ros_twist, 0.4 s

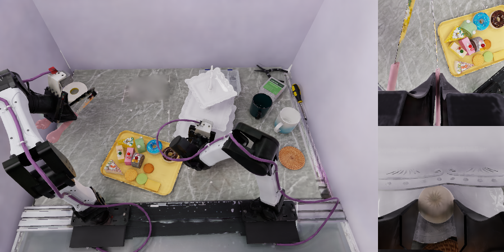R 323 -87 44, 90 -37 -23, -37 -93 1, 53. L 279 376 257, 47 -52 -72, -60 -78 17, 5. Camera -192 7 941, 52 -3 -85, -3 -100 2

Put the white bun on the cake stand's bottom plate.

right_twist: {linear: {x: 0.000, y: 0.001, z: -0.001}, angular: {x: 0.01, y: 0.00, z: 0.00}}
right_gripper: {position: 0.070}
left_twist: {linear: {x: 0.000, y: 0.000, z: 0.000}, angular: {x: 0.00, y: 0.00, z: 0.00}}
left_gripper: {position: 0.000}
